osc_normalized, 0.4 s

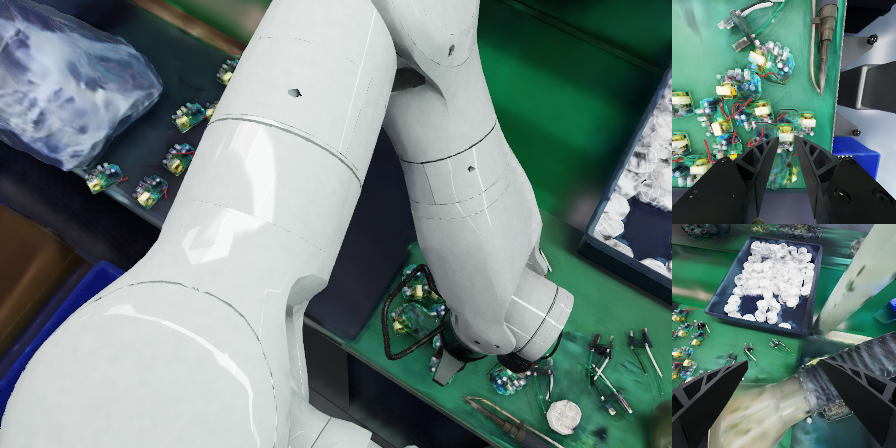R 357 -316 229, 53 14 -83, 25 -97 -1, 89. L 230 66 47, -1 0 -100, -100 0 1, 30. Camera 39 141 805, 31 20 -93, 55 -83 0

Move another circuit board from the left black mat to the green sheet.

[0.000, 0.000, 0.000, 0.000, 0.000, 0.000, -0.99, 0.101, 0.551, 0.084, -0.001, -0.002, 0.000, 0.33]
